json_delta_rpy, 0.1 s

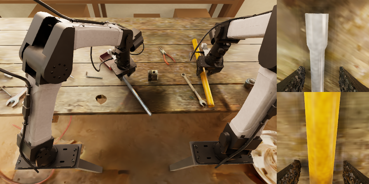R 368 -341 15, 4 0 -100, -7 -100 0, 53. L 354 54 15, 7 5 -100, 52 -86 0, 42. Camera -81 1 561, 53 -2 -85, -2 -100 1

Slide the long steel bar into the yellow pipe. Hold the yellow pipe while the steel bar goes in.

{"right": {"position": {"x": -0.2, "y": 0.1, "z": -0.3}, "grip": 0.11}, "left": {"grip": 0.00}}
